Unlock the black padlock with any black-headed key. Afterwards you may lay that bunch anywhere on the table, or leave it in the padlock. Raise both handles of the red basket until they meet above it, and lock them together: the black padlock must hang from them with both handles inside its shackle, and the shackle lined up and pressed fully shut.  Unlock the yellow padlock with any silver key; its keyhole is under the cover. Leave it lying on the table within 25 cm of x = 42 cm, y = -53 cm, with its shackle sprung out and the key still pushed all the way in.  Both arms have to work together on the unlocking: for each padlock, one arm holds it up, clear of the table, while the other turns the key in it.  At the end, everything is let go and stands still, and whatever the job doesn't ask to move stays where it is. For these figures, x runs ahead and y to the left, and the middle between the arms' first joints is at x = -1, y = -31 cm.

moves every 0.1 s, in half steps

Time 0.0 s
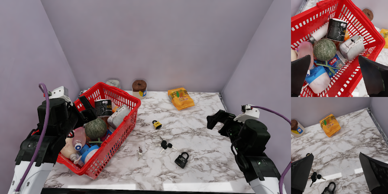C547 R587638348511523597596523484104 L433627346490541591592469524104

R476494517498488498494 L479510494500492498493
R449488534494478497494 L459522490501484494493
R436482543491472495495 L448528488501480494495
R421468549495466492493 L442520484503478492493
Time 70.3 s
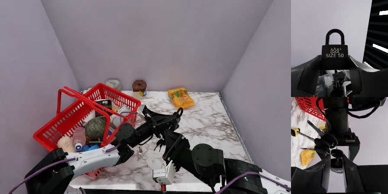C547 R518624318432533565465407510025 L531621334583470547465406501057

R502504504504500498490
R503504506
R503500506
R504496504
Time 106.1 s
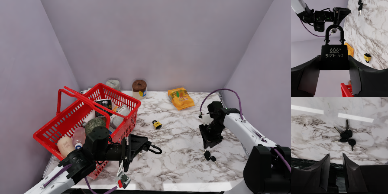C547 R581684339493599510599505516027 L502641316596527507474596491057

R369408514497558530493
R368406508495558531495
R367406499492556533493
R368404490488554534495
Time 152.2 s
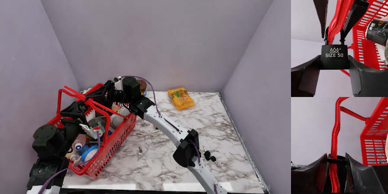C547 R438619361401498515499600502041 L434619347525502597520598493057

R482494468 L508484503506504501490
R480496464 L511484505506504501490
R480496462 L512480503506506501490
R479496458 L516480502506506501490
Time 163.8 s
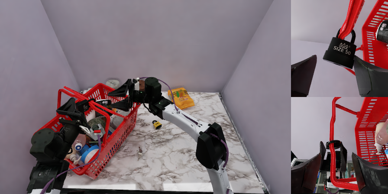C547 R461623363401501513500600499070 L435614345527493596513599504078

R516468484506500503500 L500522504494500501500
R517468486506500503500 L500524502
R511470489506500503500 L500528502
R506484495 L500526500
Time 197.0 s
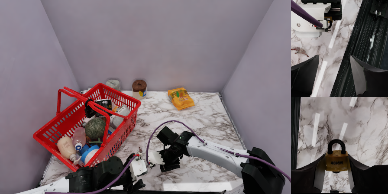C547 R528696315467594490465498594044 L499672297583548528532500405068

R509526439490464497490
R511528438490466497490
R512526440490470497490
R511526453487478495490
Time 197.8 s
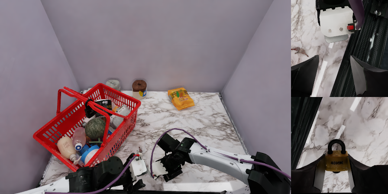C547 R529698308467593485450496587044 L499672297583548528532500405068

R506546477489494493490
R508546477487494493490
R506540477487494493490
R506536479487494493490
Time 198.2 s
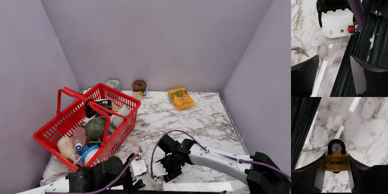C547 R529700308466593486450495586044 L499672297583548528532500405068

R508536477487496491490
R509536475485496492490
R511536475485496490490
R510532477487496491490
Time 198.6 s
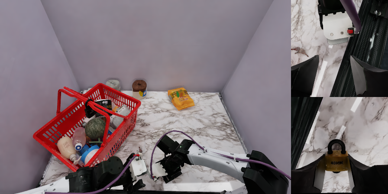C547 R529702307468593483449498586044 L499672297583548528532500405068

R506520483491496493490
R503506490
hold
hold
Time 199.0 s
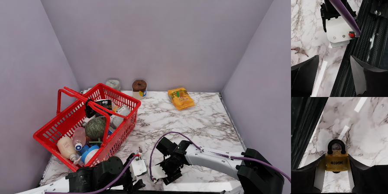C547 R529704306470593480448502585044 L499672297583548528532500405068

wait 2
R500504502
R500510502
R500510502
R502514500
R502518500
R500520502
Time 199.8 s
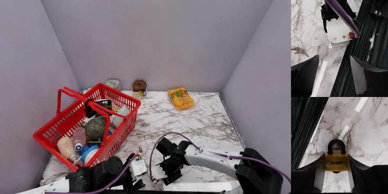C547 R530706305471593479448503585044 L499672297583548528532500405068

R500522502
R498516504500500502521
R498510504502502502521
R498506504502502502519
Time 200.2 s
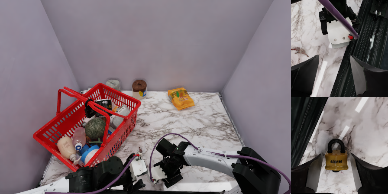C547 R529707305470593479447502585063 L499672297583548528532500405068

R500506504
R502506502
R504506500
R504506500
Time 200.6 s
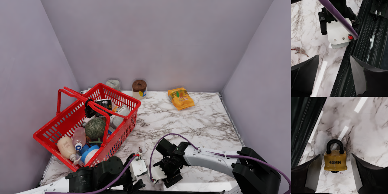C547 R529708305470593480447502585063 L499672297583548528532500405068

R504504500
hold
hold
hold
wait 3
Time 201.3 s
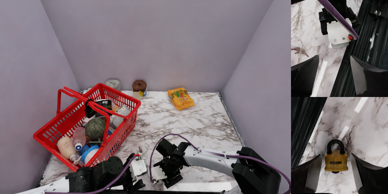C547 R529708305470593480448502585063 L499672297583548528532500405068

R502486502
R502470502
R502440502
R500410504
R497406506
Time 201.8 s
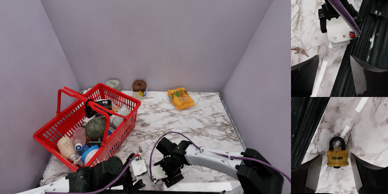C547 R529702306470593480448502585063 L499672297583548528532500405068

R505428508500514498500
R522462502493530489500
R532482498488544481500
R529484505488552481500
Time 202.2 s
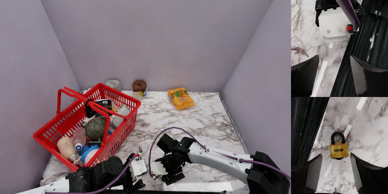C547 R531698305471594480458506591063 L499672297583548528532500405068

R527484511490556481500
R524482514490558483500
R522482514492558483500
R521484512492560483500
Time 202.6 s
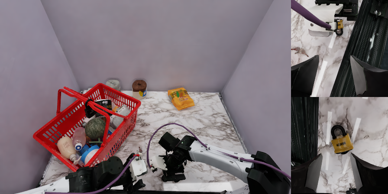C547 R534697305473595483484513598063 L499672297583548528532500405068

R521484512492560483500
R519484512492560483500
R517484512492558485500 L527510511500496500500
R515484512494554485500 L553520524502490498500
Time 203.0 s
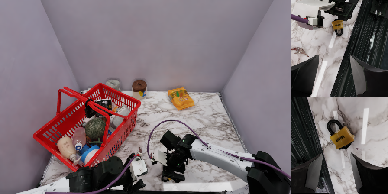C547 R537697306476596485511518598063 L500672298583549528533500405068

R511484513494544487500 L564522529504488496500
R511484513496544486500 L576524532505486491500
R511484513497544488500 L580518531506482483500
R511486513497540488500 L576504530508482477500
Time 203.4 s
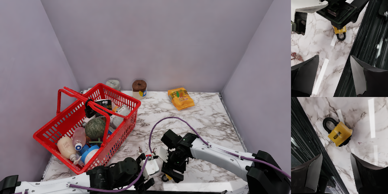C547 R538697306478597487531519593063 L510680301579552532536502407068

R511486513497542488500 L575518528506478477500
R511486513497544488500 L573528526506476477500
R509486513497540488500 L567524523506478477500
R509486513497542488500 L562534519506476477500
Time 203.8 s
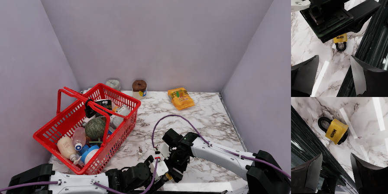C547 R540697306480597489549520585063 L519689304578549539543503410068

R509486513497542488500 L558532518507474473500
R507486513497540488500 L554528514507476473500
R508484515497544488500 L537512510505480475500
R510484515496550486500 L523486512504486477500
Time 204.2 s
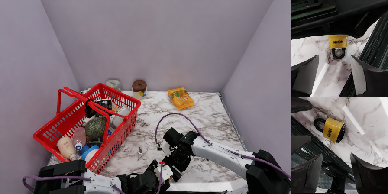C547 R541696306482598490565519574063 L525697304577545546550504413068

R510486517496556486500 L515468512502488478500
R512486517496558484500 L511474507500492484500
R510486519496560484500 L504484504499494490500
R510486519496560484500 L502488504499496492500
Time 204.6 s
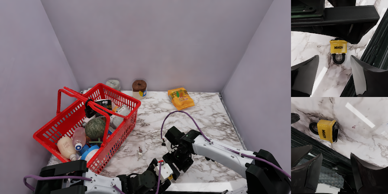C547 R542696307485599491582517554063 L526694306578540549552502415068

R508486519498560484500 L502490502499496494500
R508486519498562484500 L502494500
R508486521498562486500
R509486523498562486500
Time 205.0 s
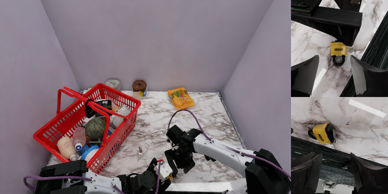C547 R542696308488599493595514529063 L526693306578538550554501416068

R511488525498562486500
R511488523498562484500
R511488525500562484500
R511488525500562484500
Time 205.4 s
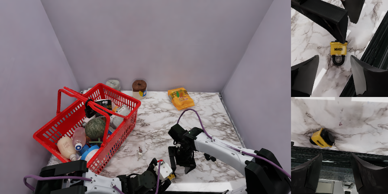C547 R543696310491599494600509501063 L526693306578538550554500416068

R511488527500562484500
R511488529500562484500
R513488531500562484500
R515490530500562484500
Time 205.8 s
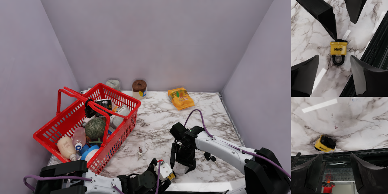C547 R544696312495600495596504473063 L526693306578538550554500416068

R515490529502562486500
R517490530502560484500
R515490525503546488500
R517490524502544486500
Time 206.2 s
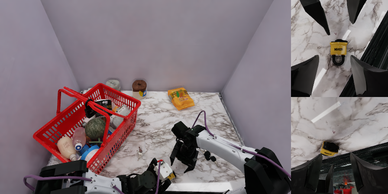C547 R545696315497600496586500450063 L526693306578538550554500416068

R517490526502546486500
R517490524503540488500
R516490520503528490500
R514490517501516490500
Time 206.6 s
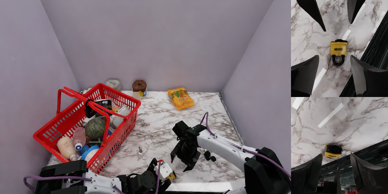C547 R545696316499600497577498436063 L526693306578538550554500416068

R513488513501508492500
R513488511501504492500
R513488511501504492500
R511490509501502494500
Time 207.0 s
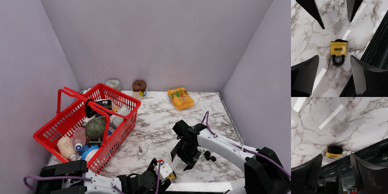C547 R546695318501600497575498434063 L526693306578538550554500416068

R509496505
R506500499
hold
hold
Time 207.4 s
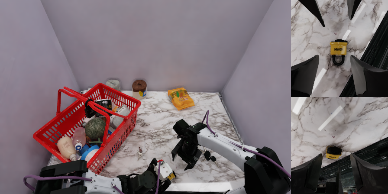C547 R547695318503600497575496434063 L526693306578538550554500416068

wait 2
L515516504
L527528509
L535534510
L543530511
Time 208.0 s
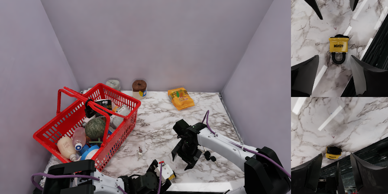C547 R547695318503600497575496434063 L526700306575543550554503416068

L550508515503500490500
L552492514502500484500
L546492515502500486500
L538490512503500488500
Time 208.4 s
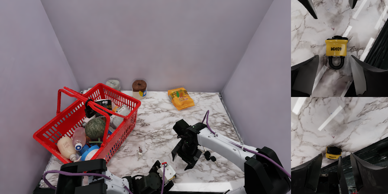C547 R547695318503600497575496434063 L530703306576542550554502416068

L534492512503500488500
L529496511503500488500
L527494511503500490500
L525498511501500490500
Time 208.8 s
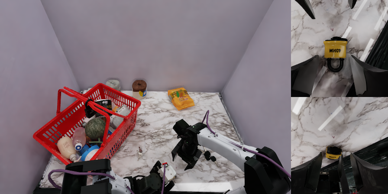C547 R547695318503600497575496434063 L531704306576542550554502416068

L523498510501500490500
L523498510501500490500
L521498508501500492500
L521494508501500492500
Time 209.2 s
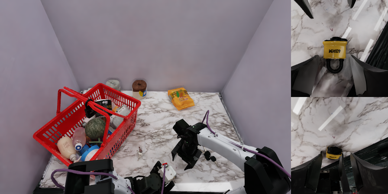C547 R547695318503600497575496434063 L531705307577541550554502416068

L519492510501500492500
L519492510501500492500
L519494508501500494500
L519494506501502494500
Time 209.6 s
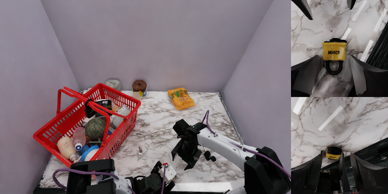C547 R547695318503600497575496434063 L532705307577540550554501416068

L515492506
L507494505
L502496504
hold
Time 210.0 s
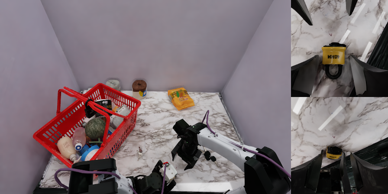C547 R547695318503600497575496434063 L534704307578538550554500416068

hold
hold
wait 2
L498502500500500502462
L498502500500500500462
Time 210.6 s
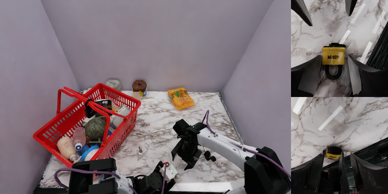C547 R547695318502600497575496434063 L534704308578537550553500415050

L498502500500498500473
L500500498498500500488
L500500498500498500487
L500502498498500500487
L500492498
L498482502
L500466498
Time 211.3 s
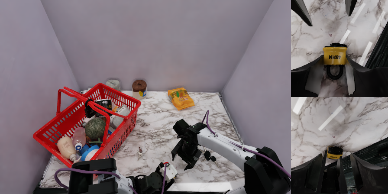C547 R547695318502600497575496434064 L534704308578538549553501415044

L500450498
L500434500
L504416502
L510424501501500492490
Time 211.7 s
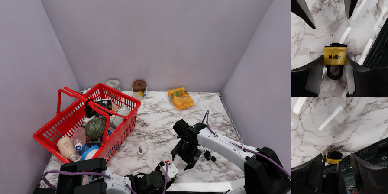C547 R547695318502600497575496434064 L533699307577541549553502415044

L508444501501498492490
L506466501501498494490
L504478502
L504474504501498494490
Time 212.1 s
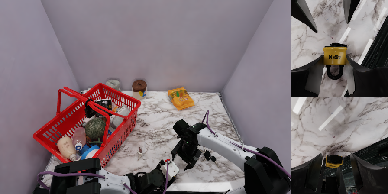C547 R547695318502600497575496434064 L533697307577542549553502415044

L506470503501498492490
L508468503501498492490
L508468503503498490490
L508474503501498492490
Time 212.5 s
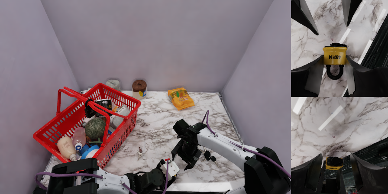C547 R547695318502600497575496434064 L533695307578540549553501415044

L504486504
L502496504
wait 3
R498502486
R495504474
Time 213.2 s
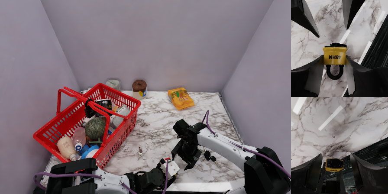C547 R547695318503600497575496434064 L534693308578539549553501415044

R494506466500498500500
R494506462
R495504470
R493504477
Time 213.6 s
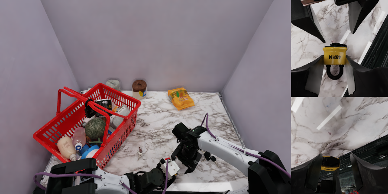C547 R546695314503600497577496436064 L534693308578539549553500415044

R492504479
R490504483
R488504483
R488504483
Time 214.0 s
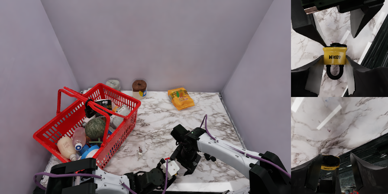C547 R545695312503600497577496436064 L534693308578538550553500415044

R490504485
R495504489
R499504492
R499504490
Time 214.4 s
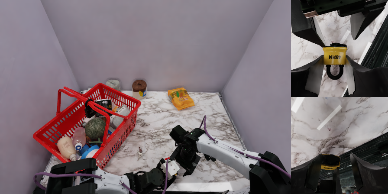C547 R544695311503600497576496436064 L534693308578538550554500416044

R499504490
R499504490
R499502492
R499502494
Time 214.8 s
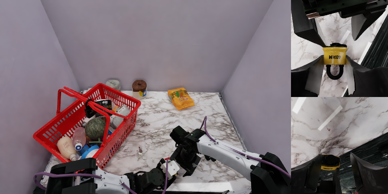C547 R544696311503600498575497434064 L534693308578538550554500416044

R499502494
R499502494
R500500496
R500500496
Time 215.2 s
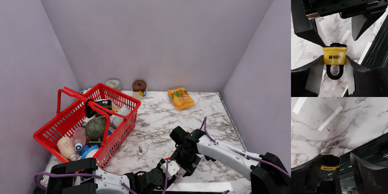C547 R544696311503600498575497434064 L534693308578538550554500416044

R500498496
R500498496
R500498496
R500498496
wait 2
R503498494
R505498491
R509498489
R511500487
R511500489
R513502491
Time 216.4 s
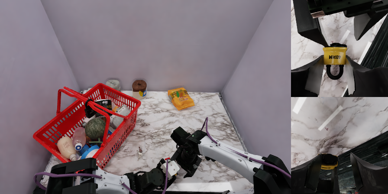C547 R545695310503600499575497434064 L534693308578538549553500415044

R513502493
R515500494
R519500494
R522500496
